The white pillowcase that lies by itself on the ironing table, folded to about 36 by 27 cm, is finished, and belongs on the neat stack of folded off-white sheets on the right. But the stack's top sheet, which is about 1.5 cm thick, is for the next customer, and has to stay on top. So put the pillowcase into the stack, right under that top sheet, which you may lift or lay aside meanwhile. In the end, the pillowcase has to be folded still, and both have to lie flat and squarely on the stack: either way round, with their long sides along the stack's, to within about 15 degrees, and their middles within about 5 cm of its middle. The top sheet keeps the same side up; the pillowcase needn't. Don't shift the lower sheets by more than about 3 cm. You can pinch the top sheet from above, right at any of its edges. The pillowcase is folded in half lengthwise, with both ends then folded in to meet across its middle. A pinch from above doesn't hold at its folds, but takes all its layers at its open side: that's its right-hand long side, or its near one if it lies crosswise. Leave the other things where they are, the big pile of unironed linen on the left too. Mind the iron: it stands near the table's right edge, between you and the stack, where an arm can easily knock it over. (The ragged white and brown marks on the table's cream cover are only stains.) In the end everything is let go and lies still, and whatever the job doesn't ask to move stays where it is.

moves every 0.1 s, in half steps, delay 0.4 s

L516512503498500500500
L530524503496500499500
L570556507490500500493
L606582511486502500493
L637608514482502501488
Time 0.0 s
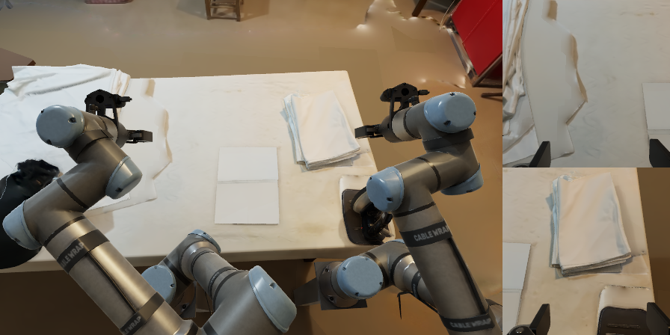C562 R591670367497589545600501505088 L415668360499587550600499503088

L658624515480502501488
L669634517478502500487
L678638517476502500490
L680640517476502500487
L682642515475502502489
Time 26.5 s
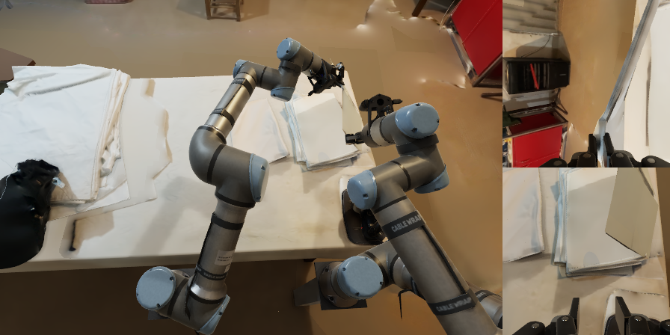C562 R586687373495590543599500511037 L590704450576564512437577489009

L382656477490502559491
L396662481490500559491
L413656484491500557491
L432658485491500555491
L447648487490502547491
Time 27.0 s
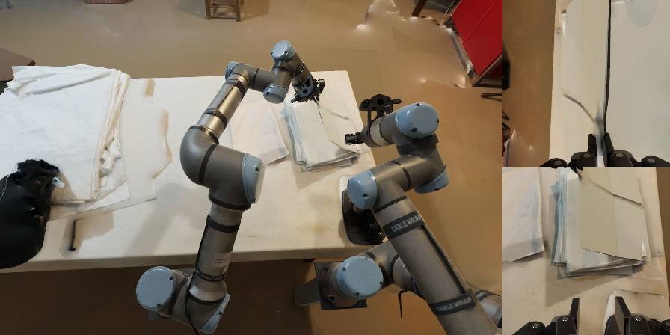C562 R586687373495590543599500511037 L569724446552585508416553486009

L461634492494502539491
L473612494495502532491
L480594497496500524491
L486566498497500516491
L492542499498500510491
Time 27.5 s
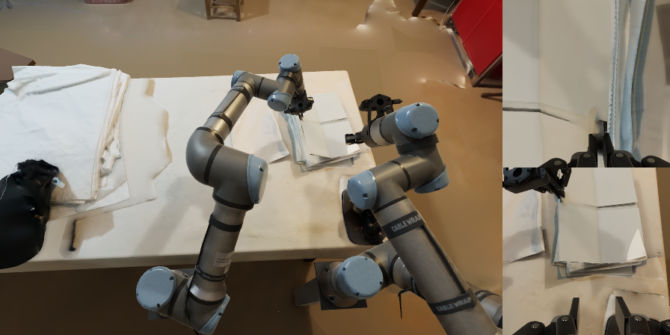C562 R586687373495590543599500511037 L557747444526596504405526484009

L496526499499500506492
L498514500
L498508498
L498506498
L498504498
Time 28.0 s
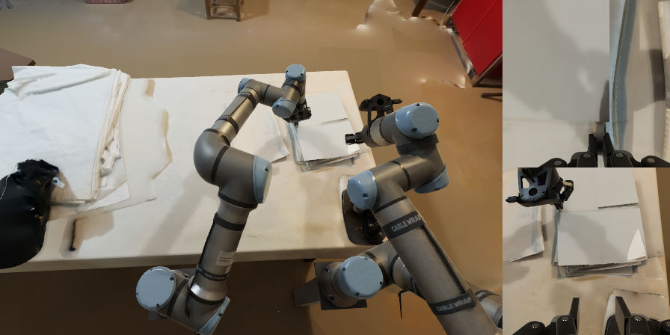C562 R586687373495590543599500511037 L554759443515599502403515484009

L498504498
L498504498
hold
hold
hold
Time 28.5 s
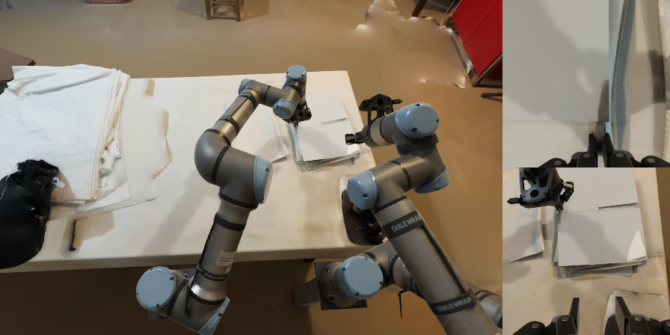C562 R586687373495590543599500511037 L554760443514599503402514484009

hold
hold
hold
hold
hold
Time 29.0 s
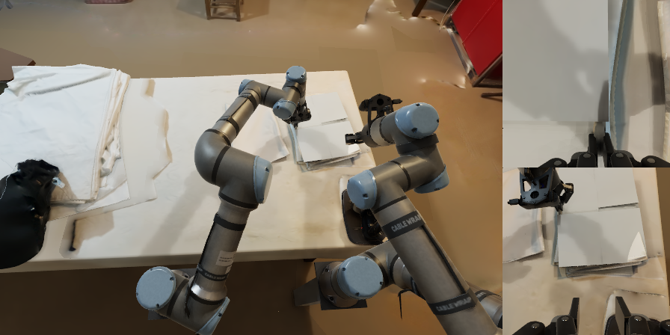C562 R586687373495590543599500511037 L553761443513599502402514484009

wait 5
L500496502500500500527
L500494502500500500528
L500492502500500500528
L500492500498500500528
L494476499498500500522
L486458498500500500507
L467412493
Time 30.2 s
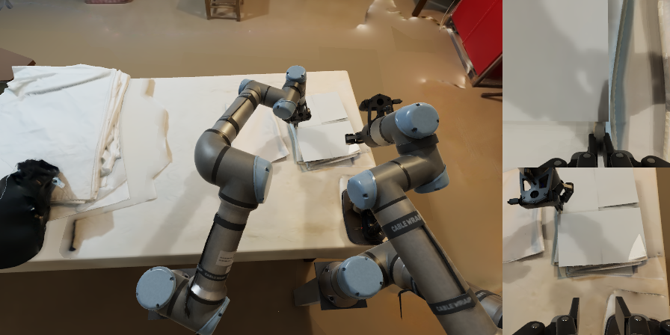C562 R586687373495590543599500511037 L553760443514599502402514484012

L449366490
R492512513 L418342470
R482522525496498499500 L390332454
R460550558490498498500 L362346429499500504500
R439578587484496497500 L341362409497500506500
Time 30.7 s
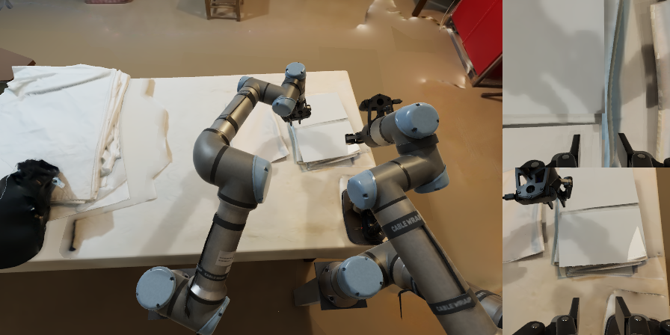C562 R586687373495590543599500511037 L552757443514599502402514484037

R421600615480496497500 L323386392497500508500
R408614631476494496500 L312402382499500508500
R400624642476494496500 L307414375499500508500
R395630647474494496500 L304420371499500508500
R395632649474494496500 L304424371499500508500
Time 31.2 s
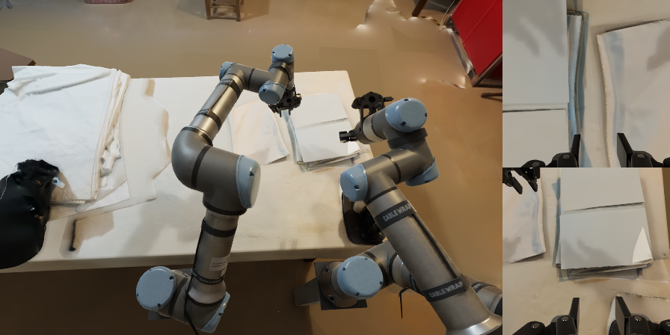C562 R583691377495591541599500511037 L538734438513599502402513484036

R392634651474494496500 L303426369499500508500
R392636651474496496500 L303428367499500508500
R392636651474496496500 L303428367499500508500
R392636651474496496500 L303428367499500508500
R392636651474494498500 L303428367499500508500
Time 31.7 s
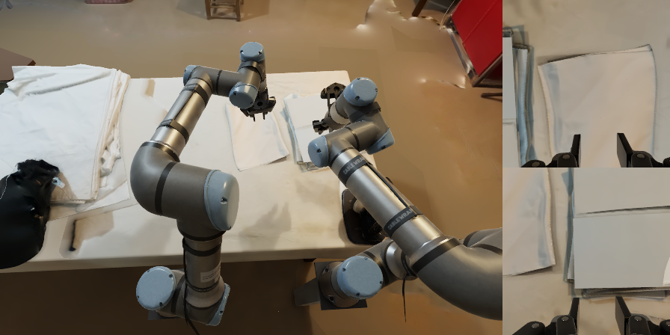C562 R567710399497596528599499515037 L506718418509600501402509483036

R395636649472494497500 L305428369499500508500
R395638647472494496500 L305428369499500508500
R405634635474494496500 L321434378499500508500
R413630622478496496500 L336440386497500508500
R426628604484496497500 L371454410497500506500
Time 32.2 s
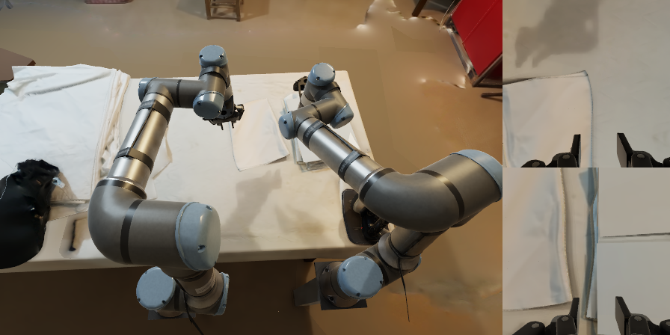C562 R551729422498599515599499517037 L476707399505600501402505483036

R435626589488498498500 L400466429
R451616567492498499500 L437478453
R464604549 L462488472
R477586531 L481494483
R485572518 L491498490
